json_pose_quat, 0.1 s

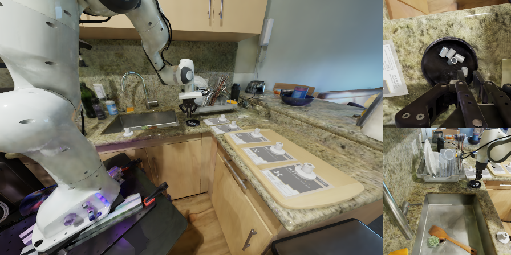R 593 83 232, 0 -1 -100, -73 69 -1, 15. Camera 41 -440 534, 66 60 -46, 66 -75 -2
{"arm": {"position": [0.593, 0.083, 0.232], "rotation": [0.001, 0.395, -0.919, 0.005], "gripper": 0.015}}

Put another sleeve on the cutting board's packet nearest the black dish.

{"arm": {"position": [0.595, 0.085, 0.213], "rotation": [0.001, 0.395, -0.919, 0.000], "gripper": 0.016}}
